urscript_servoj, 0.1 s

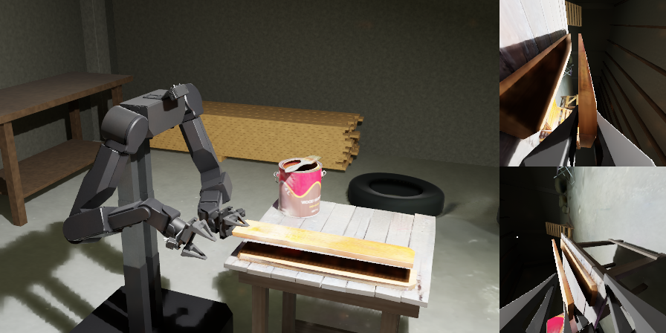R joints 16 22 -9 -128 -113 -48 -5, 464 -305 97, 90 -1 -43, -43 -8 -90, 71. L joints 22 0 -71 84 109 1 56, 523 -137 98, 97 -24 4, -4 0 100, 17. Torso joints 60. Base. Camera 1117 -1586 888, -35 87 -34, 93 37 0
servoj([0.2779, 0.3898, -0.1613, -2.2286, -1.9807, -0.8324, -0.0909]) # right
rq_move(73) # right
servoj([0.3838, -0.0028, -1.2317, 1.4684, 1.8960, 0.0094, 0.9773]) # left
rq_move(210) # left
set_torso([0.060])
set_base([0.000, 0.000, 0.0000])

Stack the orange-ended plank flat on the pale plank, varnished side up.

servoj([0.3838, 0.0024, -1.2134, 1.4703, 1.9386, 0.0284, 0.9733]) # left
rq_move(255) # left
